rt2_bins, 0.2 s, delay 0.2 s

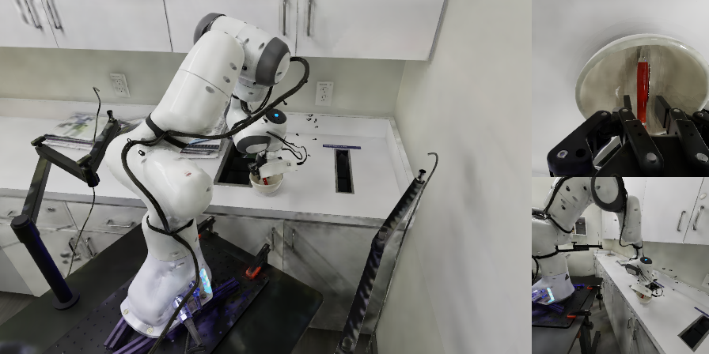R 572 146 51, 21 29 -93, -81 59 1, 34. Camera -334 -480 878, 66 45 -60, 55 -83 -1

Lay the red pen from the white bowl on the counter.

0 127 128 128 128 129 127 255
